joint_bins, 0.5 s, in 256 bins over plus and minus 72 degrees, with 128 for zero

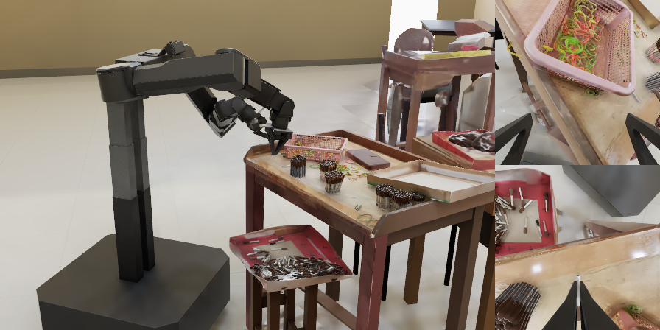R joints -99 -4 120 -76 54 30 -68, 437 66 60, -13 -10 -99, -64 77 1, 2. L joints 17 -36 -43 136 22 80 -67, 368 224 65, 78 -3 -63, 27 -89 37, 99. Camera 998 -1725 695, -33 88 -34, 94 35 0

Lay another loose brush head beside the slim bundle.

137 123 124 144 147 106 118 0 128 128 128 128 128 128 128 252
